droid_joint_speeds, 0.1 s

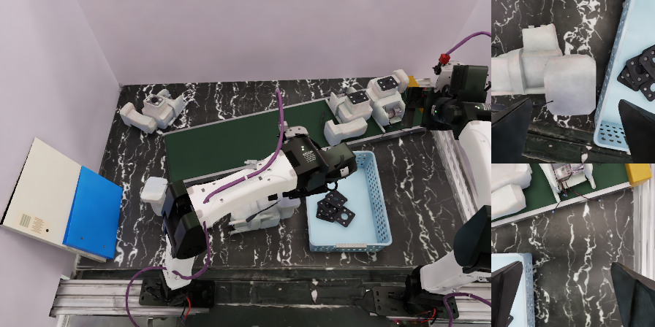R joints -6 89 85 -40 -5 -2, 415 -333 227, 72 0 -69, -1 -100 -2, 89. L joints -63 107 108 -84 -35 -73, 225 12 196, 56 16 -81, 23 -97 -4, 85. Camera -182 65 968, 52 7 -85, 5 -100 -5

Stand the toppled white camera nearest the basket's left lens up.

[-0.12, 0.05, 0.19, -0.19, 0.06, 0.02, 0.03, 0.00, 0.03, -0.03, 0.03, -0.01, -0.03, 0.09]
